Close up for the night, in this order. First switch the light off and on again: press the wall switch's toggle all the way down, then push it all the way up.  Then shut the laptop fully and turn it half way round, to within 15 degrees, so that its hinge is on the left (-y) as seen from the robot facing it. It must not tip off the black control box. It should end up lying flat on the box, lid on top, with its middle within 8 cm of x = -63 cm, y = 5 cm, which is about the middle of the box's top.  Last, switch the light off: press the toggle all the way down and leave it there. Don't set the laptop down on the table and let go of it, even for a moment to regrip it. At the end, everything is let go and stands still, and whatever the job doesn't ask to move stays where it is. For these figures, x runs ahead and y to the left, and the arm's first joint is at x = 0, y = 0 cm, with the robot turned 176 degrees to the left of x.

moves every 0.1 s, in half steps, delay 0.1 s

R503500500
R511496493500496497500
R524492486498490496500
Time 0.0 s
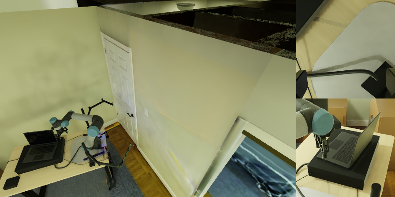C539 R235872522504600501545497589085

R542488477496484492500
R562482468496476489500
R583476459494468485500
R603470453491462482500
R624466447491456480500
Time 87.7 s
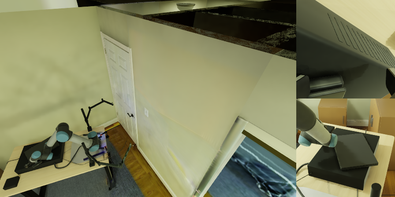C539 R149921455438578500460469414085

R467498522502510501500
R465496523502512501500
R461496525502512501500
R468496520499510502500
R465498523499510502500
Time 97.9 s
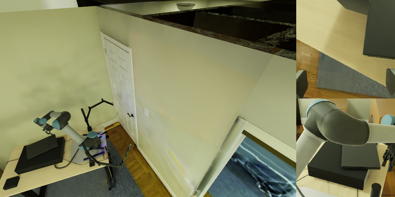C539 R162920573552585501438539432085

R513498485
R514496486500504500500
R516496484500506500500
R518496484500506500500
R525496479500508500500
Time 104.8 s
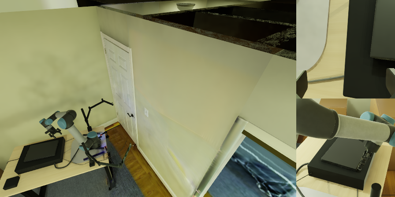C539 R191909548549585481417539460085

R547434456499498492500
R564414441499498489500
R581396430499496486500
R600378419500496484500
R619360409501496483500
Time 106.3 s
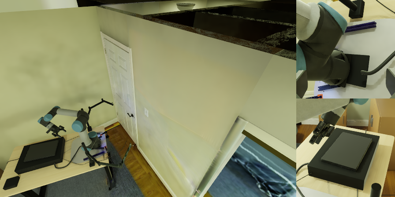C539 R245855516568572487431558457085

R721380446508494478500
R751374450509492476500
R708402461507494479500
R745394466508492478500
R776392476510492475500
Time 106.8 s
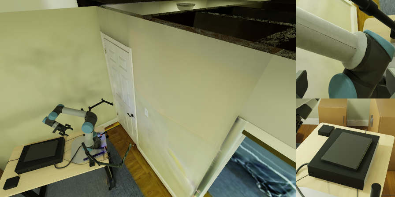C539 R278836508576565492439566457085

R726414484508494481500
R762410493511492478500
R693438498508494484500
R737432508511492480500
R776432523513490477500
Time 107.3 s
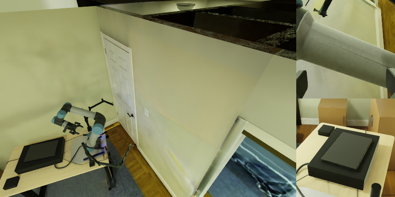C539 R314822505582557497448574458085

R729446520511492480500
R767446538513490477500
R696464532511494483500
R735464548514492480500
R770470569518490478500
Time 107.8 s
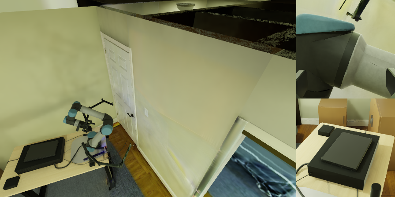C539 R350814509587548504457581460085

R722478561515492481500
R751484582517488480500
R768494602519488477500
R714498586515490481500
R735506605518488481500
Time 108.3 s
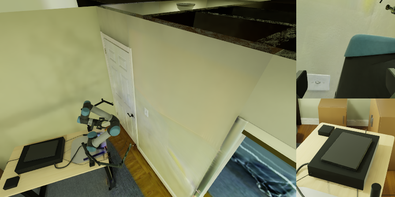C539 R388810519591539512467588465085

R742516624519488480500
R692516601516490484500
R705526622520488482500
R708538637520488482500
R664534612517490486500
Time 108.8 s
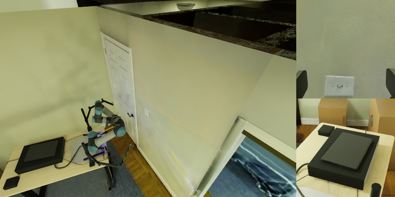C539 R421812535593529521477593472085

R673544630518488484500
R673554642521488484500
R681566661522486482500
R679576673524484483500
R667582678524484483500
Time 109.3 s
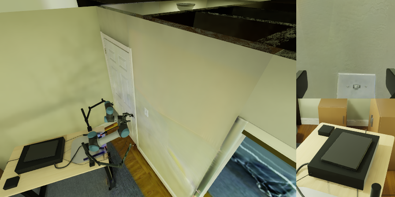C539 R449819556594519529487597480085

R649586674523484485500
R630586666521486487500
R610584656520486488500
R592580643520488488500
R575572626519488490500
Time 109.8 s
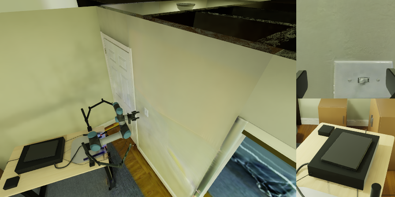C539 R471832581592508538495599491085

R560564609516490493500
R546554592514492493500
R534544572509494495500
R522530552508496496500
R512518533505498497500
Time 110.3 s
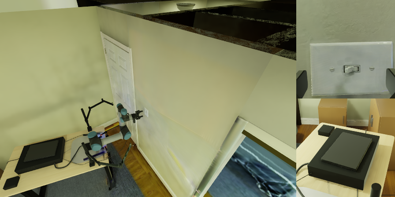C539 R481842597590502543499600498085

R505510519
R501504511
R498500506
R497498503
R497498503
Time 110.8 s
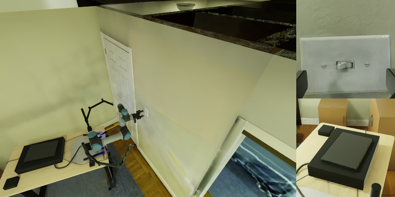C539 R482844600590500543500600500085

hold
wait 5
R510500503500498500460
R518500507500496500460
R525500510500496500460
R528500510
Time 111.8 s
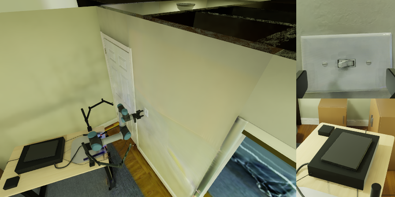C539 R482843601590499544500600500085

R528500510499498502460
R525500510499498502473
R521500507499500502487
R515500504500500500487
R510508500500500500495
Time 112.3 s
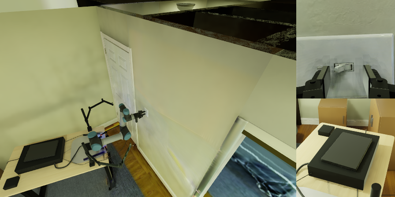C539 R486844603589500545500600500035

R506516499
R504522498
R503528497
R503524497
R503518497
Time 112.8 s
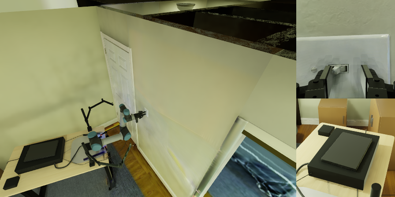C539 R487846603589500545500600500032

R503510497
R503506497
R494494495
R486484491
R482478488
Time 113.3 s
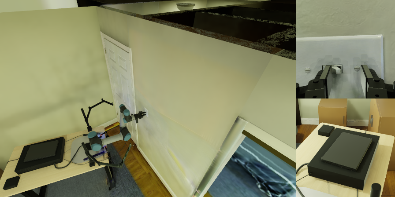C539 R487848603589500545500600500032

R476468485500500500540
R471462484500500500540
R470456483501500498540
R469454485501500498540
R467454483501500498540
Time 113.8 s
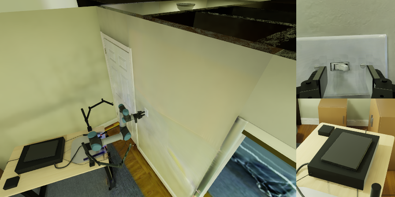C539 R484845601589501545499600500051

R466452485501500498527
R466452485501500498513
R466452485501500498513
R473462488501500498505
R479470493
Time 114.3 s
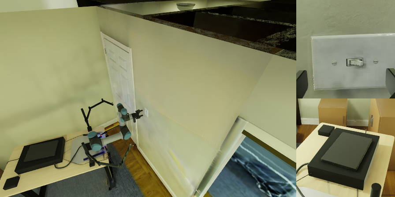C539 R480840599589501545499600500085

R487478497
R490482500
R493486499
R494486501
R494488501
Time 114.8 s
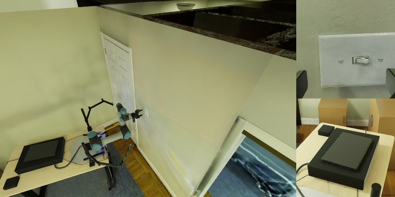C539 R478838598589500545500600500085

R497492500
R497496500
hold
hold
hold
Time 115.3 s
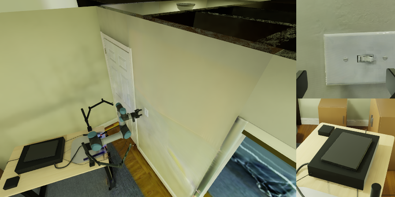C539 R478836598589500545500600500085

hold
hold
hold
hold
hold
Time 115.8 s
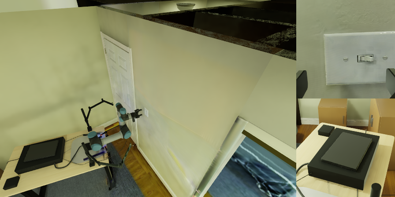C539 R477836598589500545500600500085

hold
hold
hold
hold
hold
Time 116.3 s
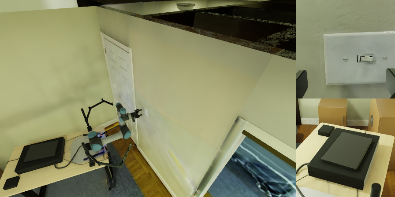C539 R477836598589500545500600500085

done
